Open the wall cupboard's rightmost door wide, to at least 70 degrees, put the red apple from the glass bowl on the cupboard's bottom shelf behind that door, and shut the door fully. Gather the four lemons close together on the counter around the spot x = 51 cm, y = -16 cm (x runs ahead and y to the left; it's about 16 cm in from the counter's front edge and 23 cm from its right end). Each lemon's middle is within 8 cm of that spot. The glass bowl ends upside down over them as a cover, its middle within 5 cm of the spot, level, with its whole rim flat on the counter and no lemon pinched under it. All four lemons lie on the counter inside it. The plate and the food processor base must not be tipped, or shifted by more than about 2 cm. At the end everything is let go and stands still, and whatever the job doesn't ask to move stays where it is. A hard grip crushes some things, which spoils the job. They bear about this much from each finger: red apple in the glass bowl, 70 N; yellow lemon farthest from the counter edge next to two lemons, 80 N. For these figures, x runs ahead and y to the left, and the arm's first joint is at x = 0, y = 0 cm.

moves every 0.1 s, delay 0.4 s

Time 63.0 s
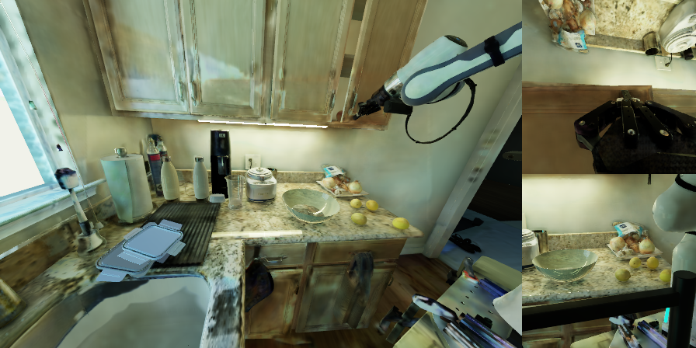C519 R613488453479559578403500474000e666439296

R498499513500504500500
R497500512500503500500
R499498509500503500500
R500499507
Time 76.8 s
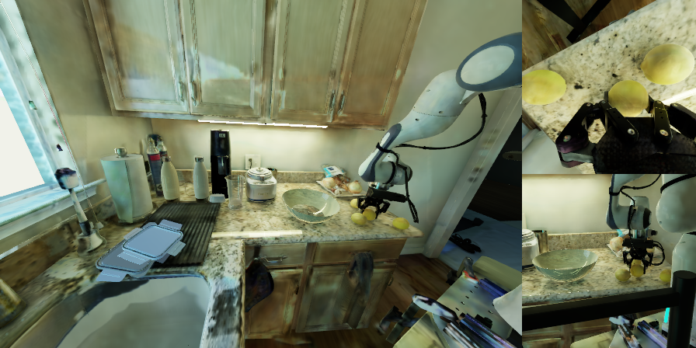C519 R647615420500600499405500532062e637461349

R499500501500500500510
hold
hold
hold
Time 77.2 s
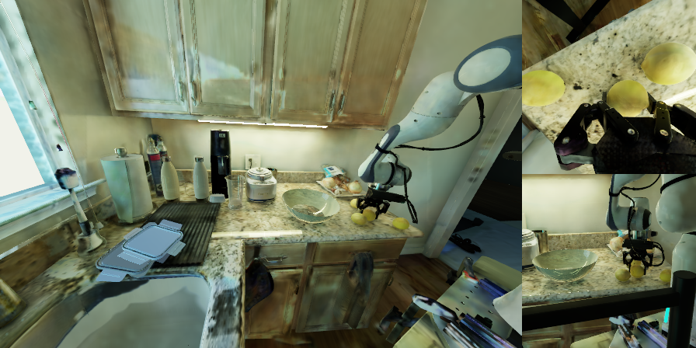C519 R647616421500600499405500532073e637461350

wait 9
R500484500
R500468500
R499452503500500500509
R501449505500499500509
R504467517500499499508
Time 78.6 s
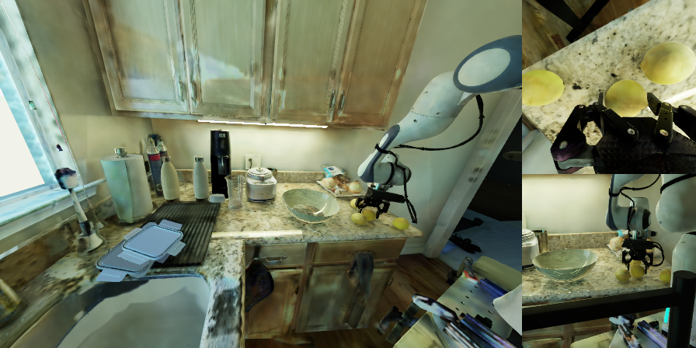C519 R647615421500600499405500532078e637460348

R505483526499499500500
R506498534499498499500
R505501536
R503500532500498501500
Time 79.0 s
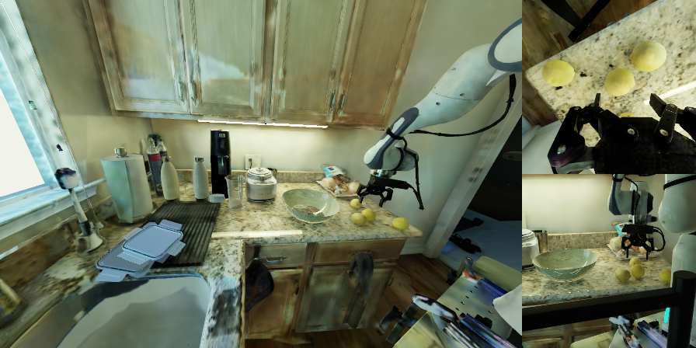C519 R647598424500600500405500532088e640453340

R503499528
R503499523
R501499519
R500500512500499501500
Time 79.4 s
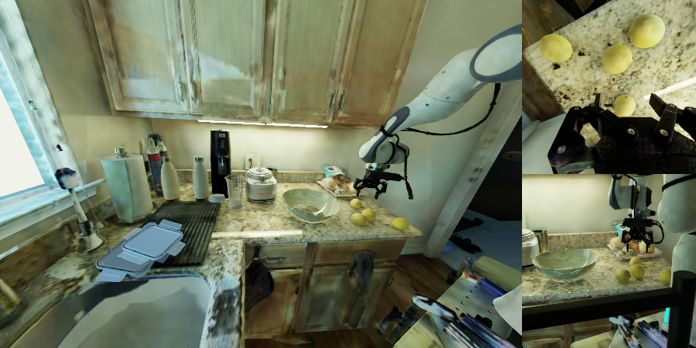C519 R649595437501600500404501530088e639457345

R501500510
R501500509
R500500510
R500501508500499500500
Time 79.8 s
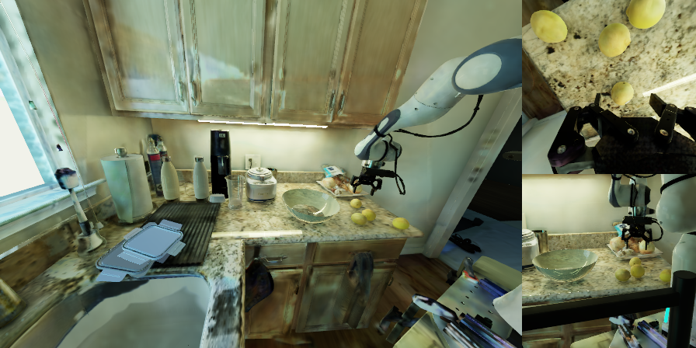C519 R650595446501600499404501529088e638461350

R500500508
R500500507
R501500508
R501500506
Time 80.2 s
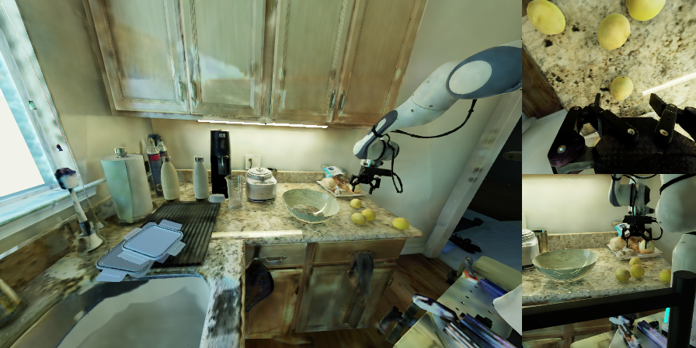C519 R650595450501600499404501528088e638463352

R500500503
hold
hold
hold
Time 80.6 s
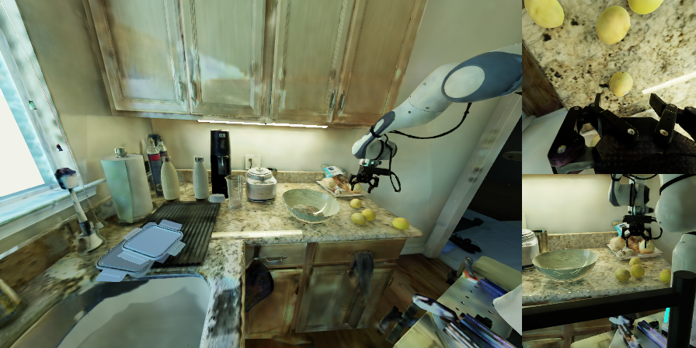C519 R650595453501600499404501527088e638464354

hold
R499515499
R499529499
R500536501
R500529502
R499518503
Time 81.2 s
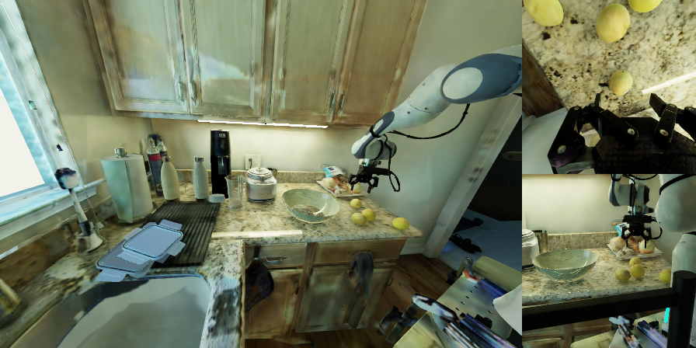C519 R650595453500600499404501527088e638466355

R500514502
R500512502
R499510501
R499508501
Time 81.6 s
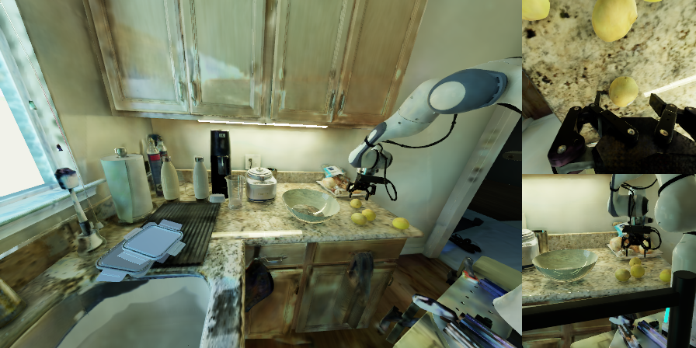C519 R650607452501600499404501527088e636471359

R500508502
R501509502
R500508502
R500508501
